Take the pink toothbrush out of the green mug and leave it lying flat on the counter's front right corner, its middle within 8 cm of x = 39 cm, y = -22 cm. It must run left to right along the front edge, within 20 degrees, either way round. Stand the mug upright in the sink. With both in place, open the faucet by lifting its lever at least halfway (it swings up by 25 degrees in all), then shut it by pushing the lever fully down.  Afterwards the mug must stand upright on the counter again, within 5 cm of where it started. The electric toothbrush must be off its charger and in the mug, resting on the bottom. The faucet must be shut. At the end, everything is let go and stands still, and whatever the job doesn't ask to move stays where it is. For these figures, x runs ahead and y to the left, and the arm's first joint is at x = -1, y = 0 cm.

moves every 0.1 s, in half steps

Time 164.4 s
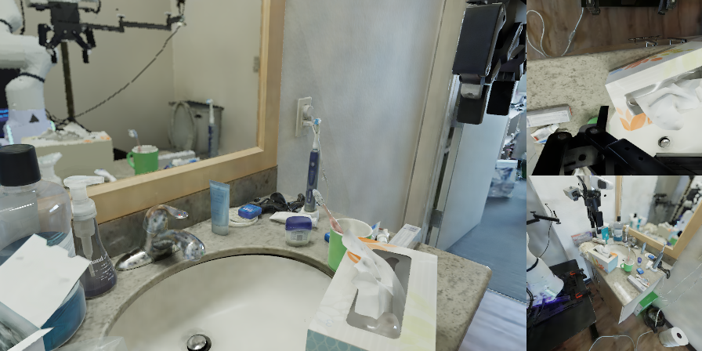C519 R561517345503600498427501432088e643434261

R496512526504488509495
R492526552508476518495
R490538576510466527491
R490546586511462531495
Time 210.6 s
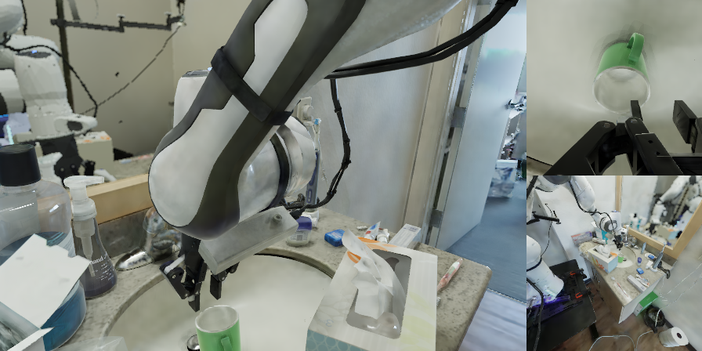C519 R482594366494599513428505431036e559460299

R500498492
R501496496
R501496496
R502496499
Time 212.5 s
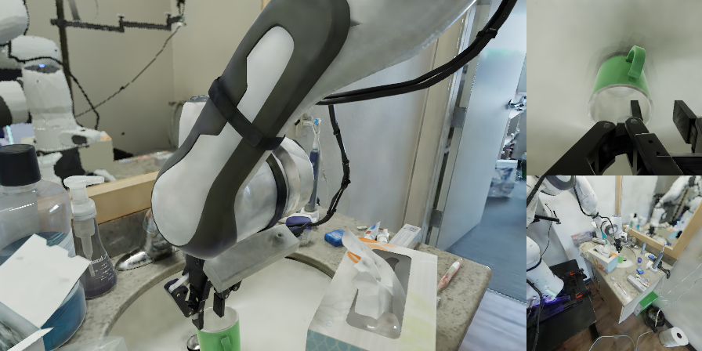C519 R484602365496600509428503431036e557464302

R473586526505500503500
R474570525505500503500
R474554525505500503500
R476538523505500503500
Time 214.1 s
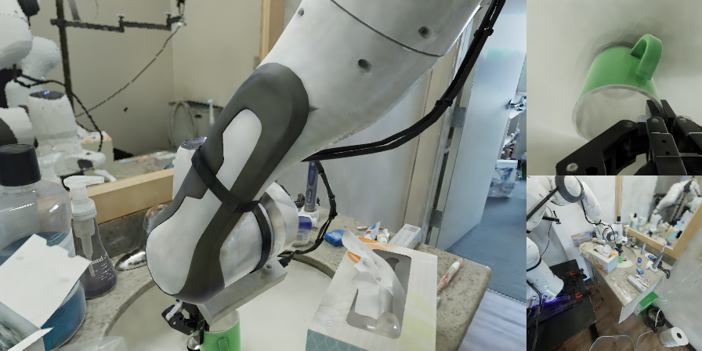C519 R480615369494599511428503431007e552475305

R502496499500500500493
R502496499
R502496499
R502496499
R503496497
R505466495
R508436492
R513408491
R520390484
R527412482
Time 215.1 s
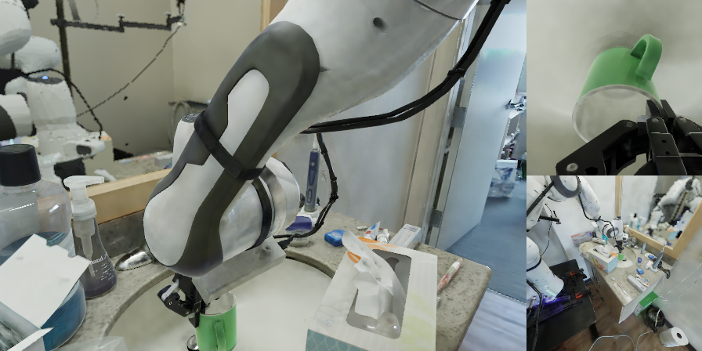C519 R478605370491599512428502431007e554470304

R527442480498500493493
R529470482498500491493
R528490488500500492493
R525496491502500492493
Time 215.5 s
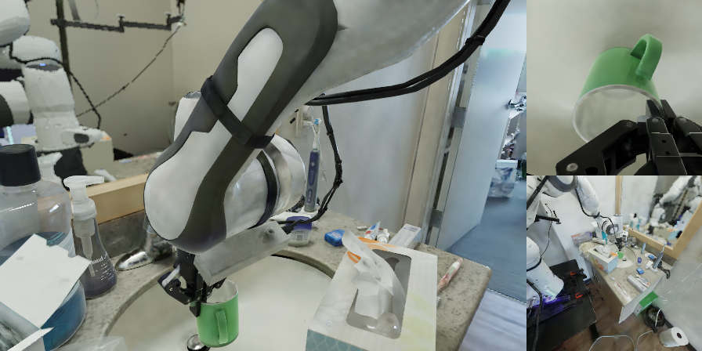C519 R479601368492599511428501431007e557465303

R520494493501500494493
R514492493
R510490494
R505490497
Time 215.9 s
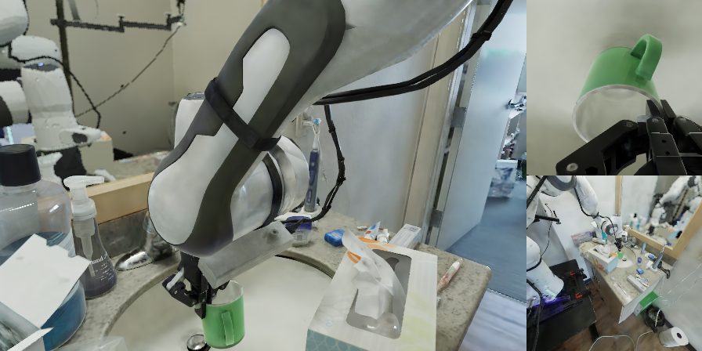C519 R482600367494599511428503430006e557464302

R502494499
hold
hold
hold
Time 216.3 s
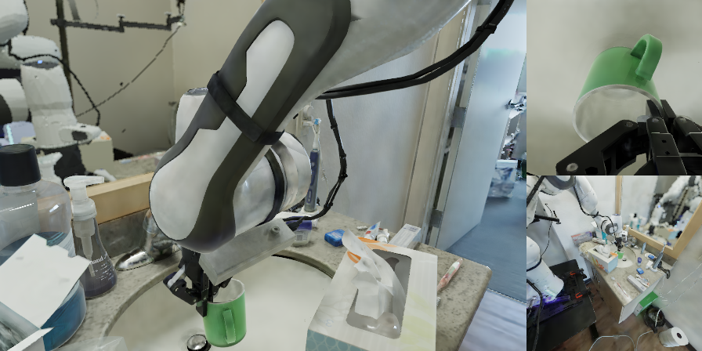C519 R482599367494599511428503431006e558463302

R498504501
R498502501
R498502501
R498502501
R498502501
R498502501
R498502501
R505456505501500502493
R514410510505500505493
R525368514507500506493
R537342509506500508493
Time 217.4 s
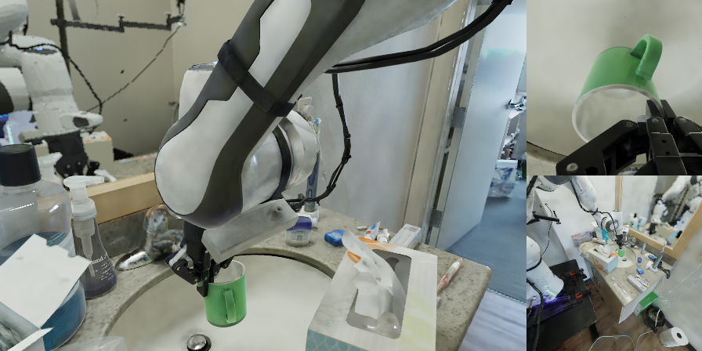C519 R482589371492599515428505431006e562458300

R555338509504500507493
R571346513504500509493
R584382520502500507493
R589414523
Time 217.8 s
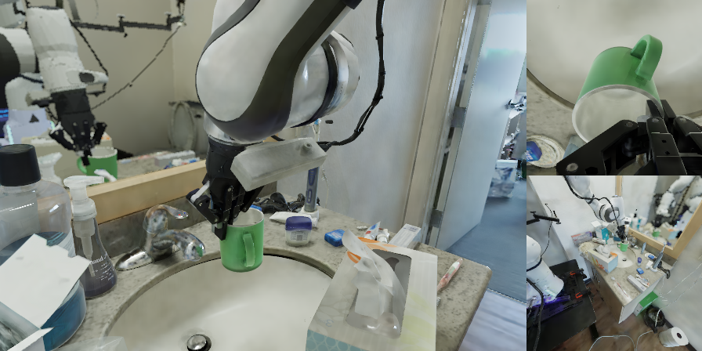C519 R490568376488598519427504432006e574446298

R590440528501500504493
R564464517
R564478524
R566486532501494504493
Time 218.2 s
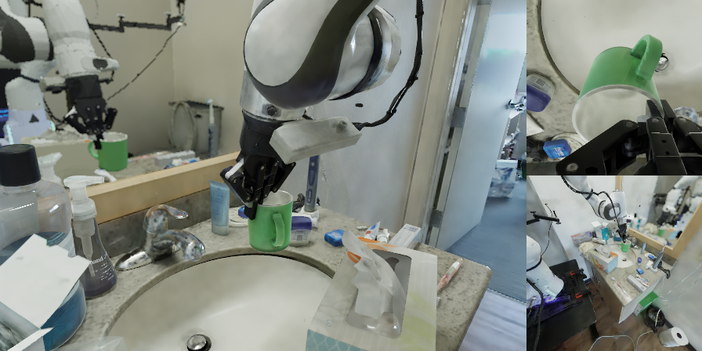C519 R501562380488598519426504433006e583440298

R574490544503494505493
R559490539503494505493
R563490538503494505493
R566490534503492505493
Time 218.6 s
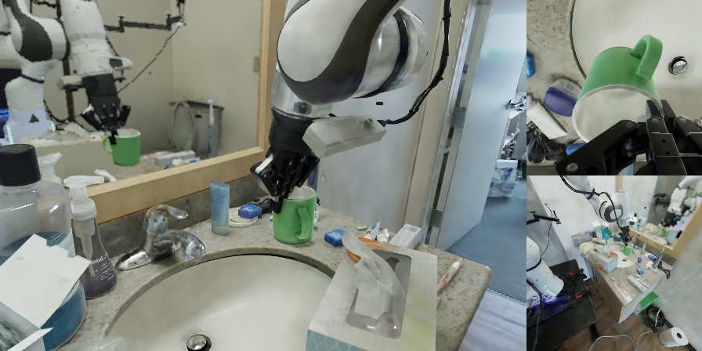C519 R510562386488597519426504433006e586439300

R575492539504492507493
R561492529504494507493
R567494520504494507493
R571496511504494507493
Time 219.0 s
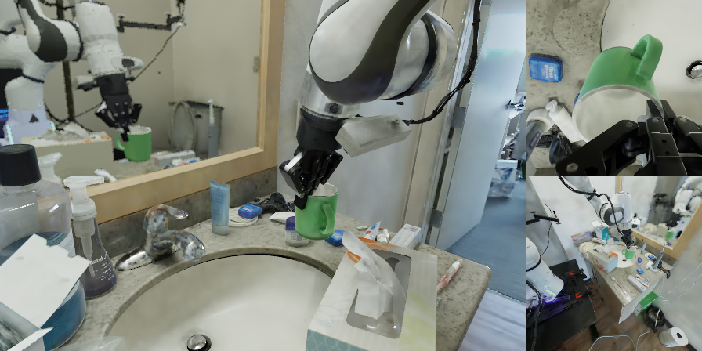C519 R522562391487597520426504433006e591437301

R582498509504494509493
R567496506504496507493
R565510503504496509493
R562524500504496509493
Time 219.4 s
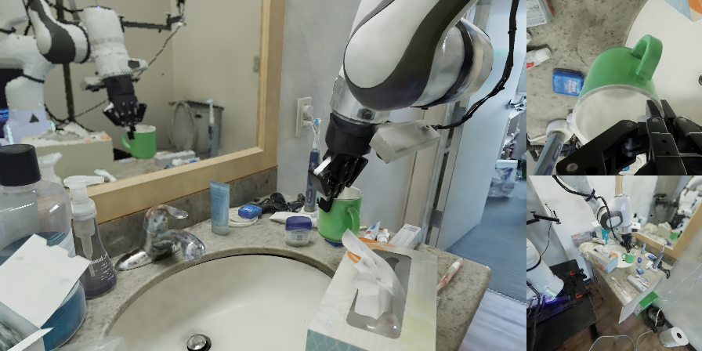C519 R533564393486597521426504433006e596435302

R558532499504494507493
R541544502505494505493
R520546501505496505493
R503546503505496505493
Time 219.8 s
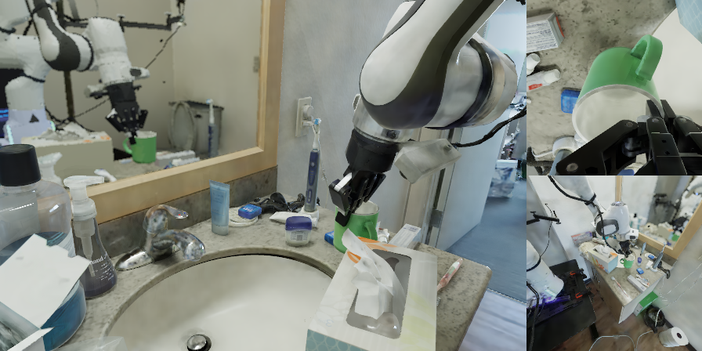C519 R539569392484597521426502432006e597435303

R498546508505496503493
R499540512506496501493
R500534516506496501493
R500528518
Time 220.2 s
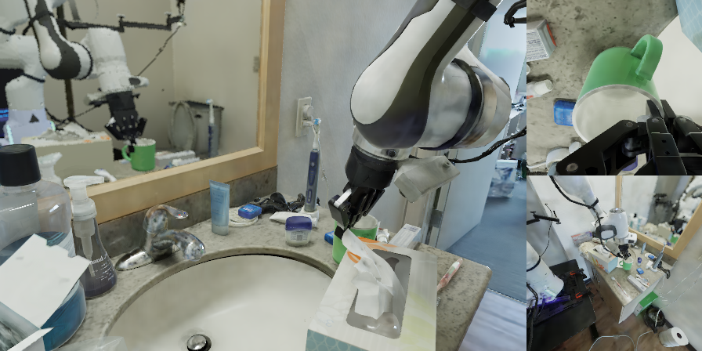C519 R539576390483596520427502432006e593437305

R498522518
R498520518
R495520519
R495520519
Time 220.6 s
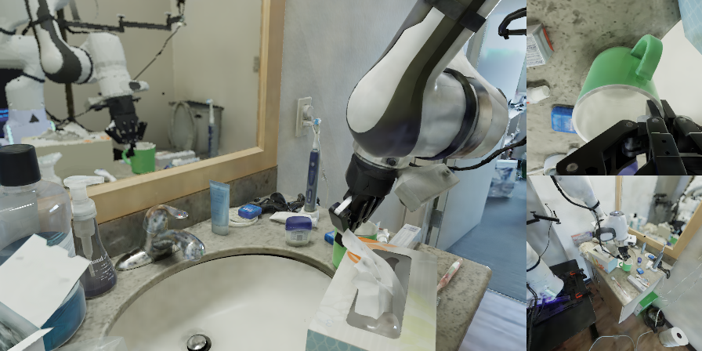C519 R540578390483596520427502432006e592438306

R495516519
R495510521
R495504521
R495502521
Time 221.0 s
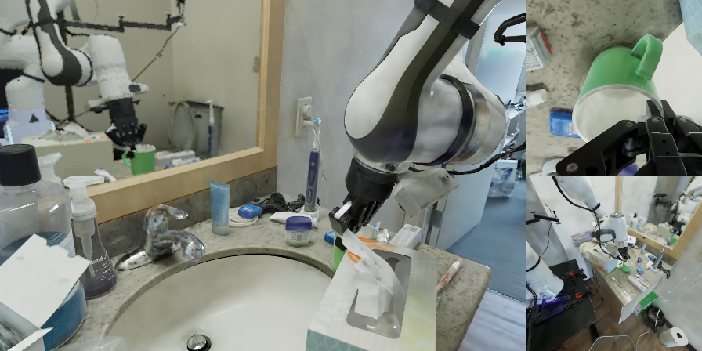C519 R540580390483596520427502432006e591439307

R495500521
R495502521
R496502518
R497504512
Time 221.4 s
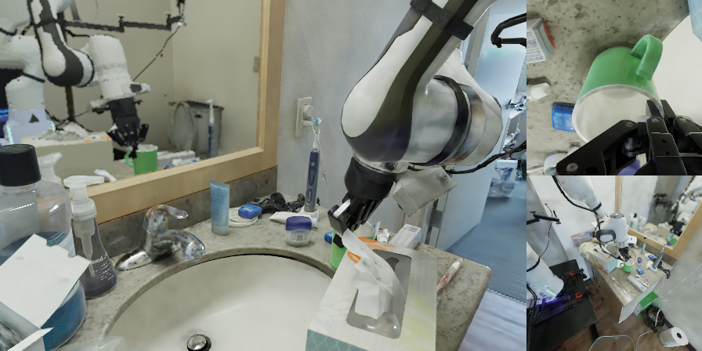C519 R539580392482596522427502431006e591439308

R499502506
hold
hold
hold
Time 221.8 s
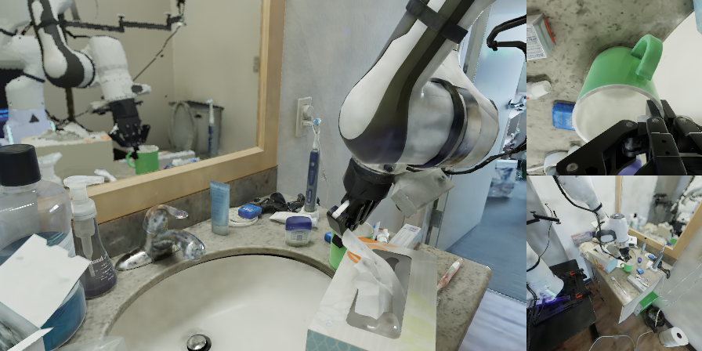C519 R539581393482596523428503431006e590440309

hold
R500498498498500500527
R500498498498500500527
R500498498498500500526
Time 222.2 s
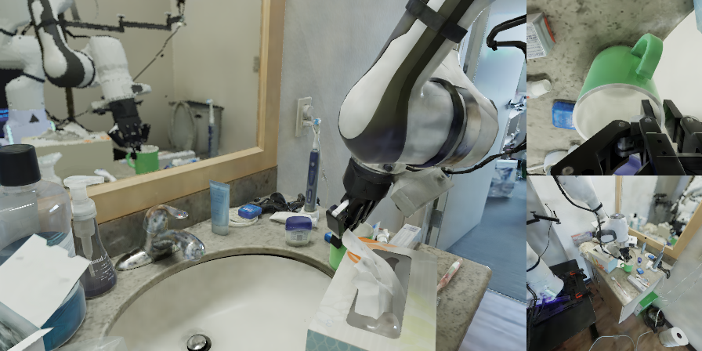C519 R539580393482596523428503431020e590440309

R500500498498500500517
R503500497498500500509
R503500497
R503500497
R503500497
hold
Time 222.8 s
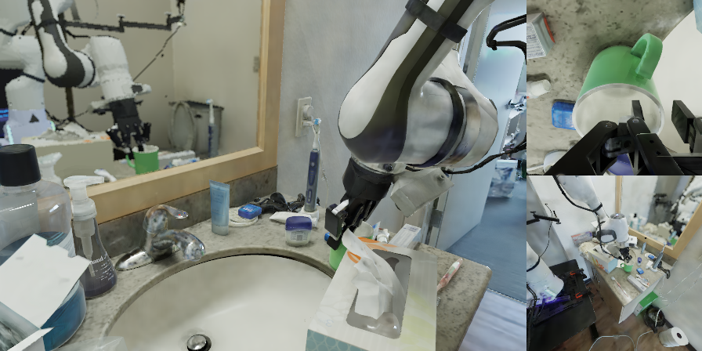C519 R539580393482596522428503431034e590440309

hold
hold
hold
R507454489501496502500
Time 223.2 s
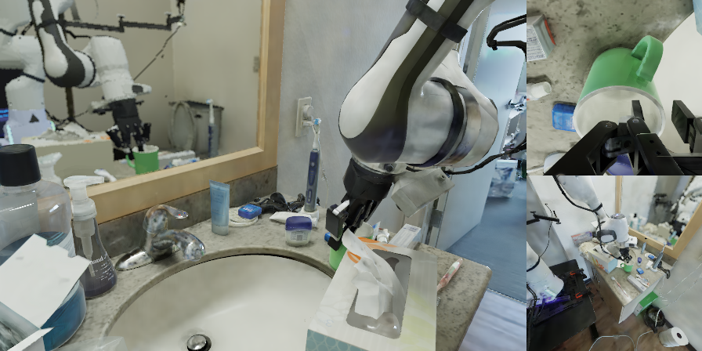C519 R539580393482596522428503431034e591439308

R515410479503494505500
R526378494504484511500
R536364503504478517500
R541390526506474520500
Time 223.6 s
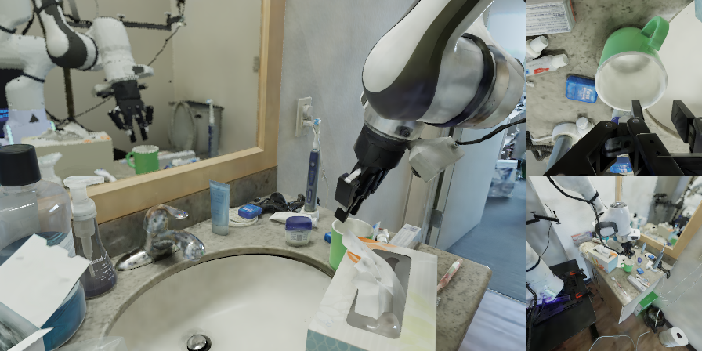C519 R542565396476594523433501425034e600434303

R546420548507472520500
R543450562508470518500
R524478547505478512500
R515482557505478512500
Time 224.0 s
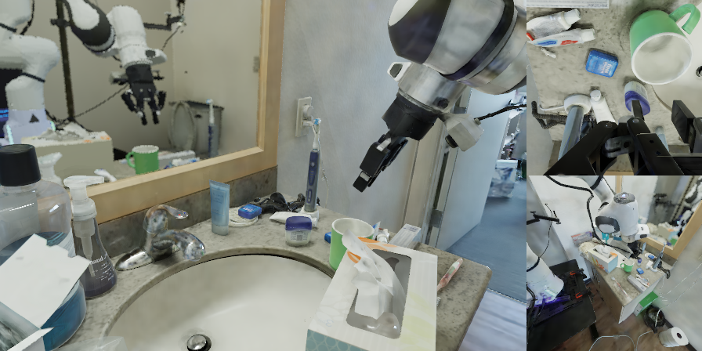C519 R549556403464591522443498418034e608432302

R511482566507476512500
R515480584509472514500
R514490571506480510500
R514496579508480510507
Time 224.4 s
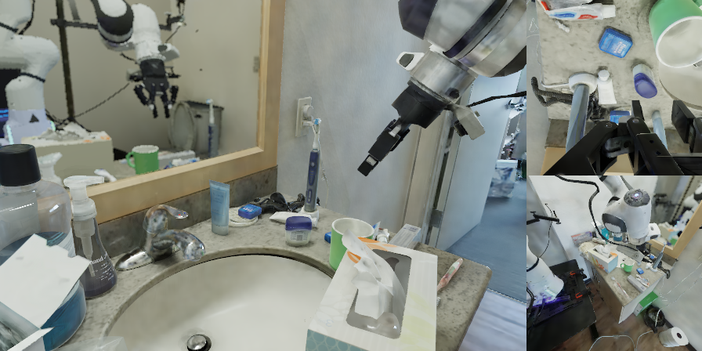C519 R552551412455587519454496411035e609433305

R508500586508478510507
R507498598509474513500
R508504580506482508500
R506510588506482510511
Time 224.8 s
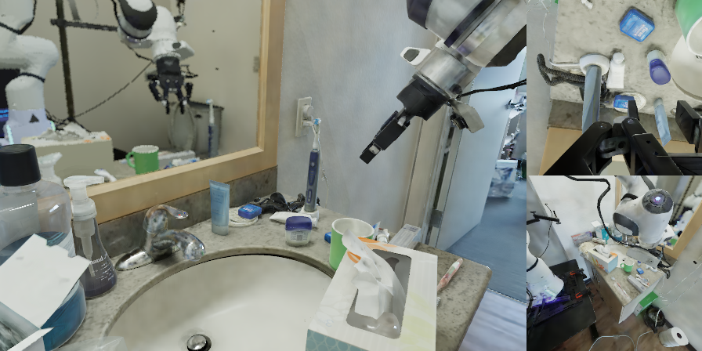C519 R554548422447583517465496407042e607435311

R499514592506480510511
R495514599507478512508
R496516585506482510500
R495522579506484508514
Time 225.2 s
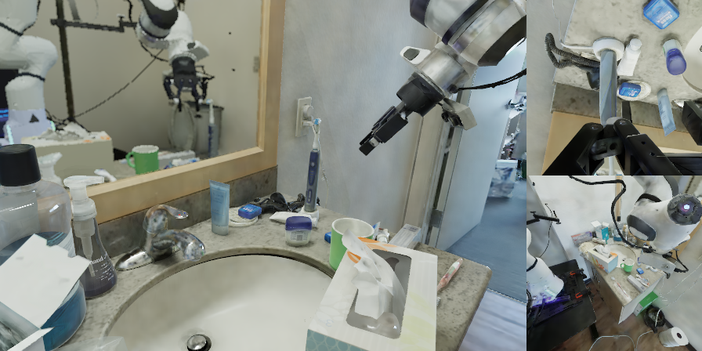C519 R555547431441580514474497404052e604439318

R492522570504486507514
R487522565504488507511
R488520559505490505500
R487520553503492505500
